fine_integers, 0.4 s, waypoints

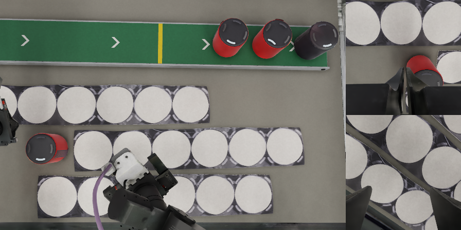R 214 39 120, 46 34 -82, 60 -80 0, 91. L 352 347 155, 50 0 -87, 2 -100 1, 5. Camera 303 -12 878, 10 -3 -99, 1 -100 3
21442,3883,11998,-26830,-9027,-8403,9064,35183,34662,15497,30299,417,8065,475

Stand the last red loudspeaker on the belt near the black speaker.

23143,10089,12423,-25856,-8667,-10046,9117,39363,38998,15803,29748,-604,9529,440
